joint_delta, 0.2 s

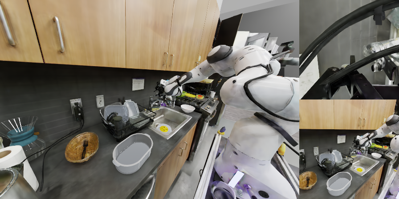R joints -70 58 40 -96 -38 188 -104, 719 -409 373, 79 -11 -60, -60 4 -80, 50. Camera 108 444 640, 60 -74 -31, -76 -65 7

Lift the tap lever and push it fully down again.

R535510501562506457497501
